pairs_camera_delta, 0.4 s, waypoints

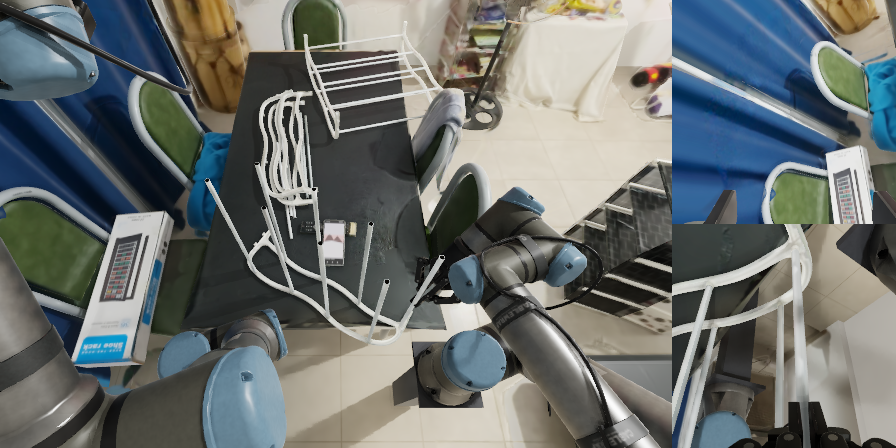R 188 176 770, -57 72 39, 58 69 -42, 9. L -404 -279 438, -53 -13 84, 78 31 54, 88. Camera 972, 0 -52 -86

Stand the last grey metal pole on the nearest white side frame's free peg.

R: position x=-1 y=+1 z=+2 rotation rx=-0.1 ry=+0.0 rz=+0.0 grip=-8 | L: position x=+0 y=+0 z=+0 rotation rx=-0.1 ry=+0.5 rz=+0.1
